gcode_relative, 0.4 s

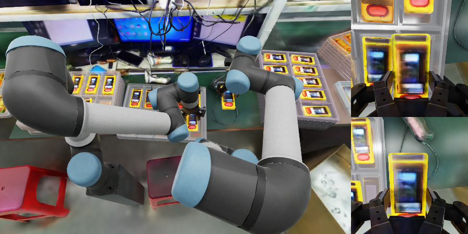R 329 -299 206, 1 0 -100, -8 -100 0, 55. L 265 -129 103, -1 -12 -99, -8 -99 12, 55. Camera -171 -40 925, 48 -1 -88, -3 -100 0

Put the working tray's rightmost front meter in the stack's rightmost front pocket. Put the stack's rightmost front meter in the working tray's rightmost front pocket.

T1 G91 G1 X0.0 Y0.0 Z0.0 A0.0 B0.0 C0.0 S44.0
T2 G91 G1 X-0.3 Y-0.9 Z0.1 A0.0 B0.0 C0.0 S44.0
